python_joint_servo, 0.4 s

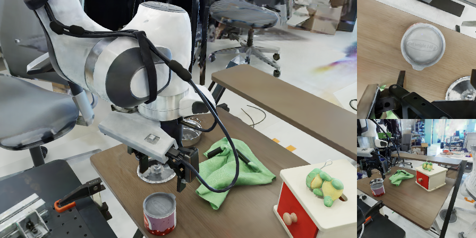R joints -18 15 20 -144 -13 157 -9, 450 40 82, -4 1 -100, -39 92 3, 88. Camera 205 -400 553, 46 71 -54, 84 -54 0
arm.servo_j([-0.306, 0.263, 0.347, -2.521, -0.220, 2.743, -0.158])
arm.gripper.move(0.088)

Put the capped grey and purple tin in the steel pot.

arm.servo_j([-0.298, 0.274, 0.256, -2.620, -0.307, 2.888, -0.143])
